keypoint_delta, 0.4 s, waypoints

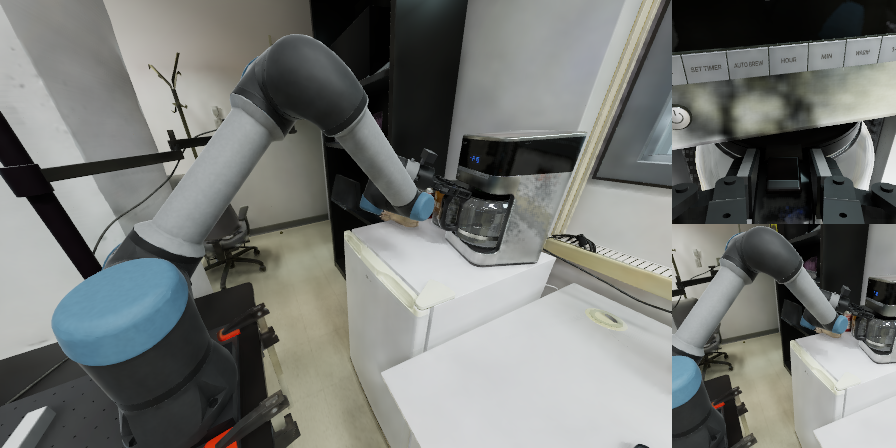R 377 214 642, 91 36 -19, -20 1 -98, 28. Camera 416, -3 42 91, 100 7 0

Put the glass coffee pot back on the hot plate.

R496506499511503557489502445
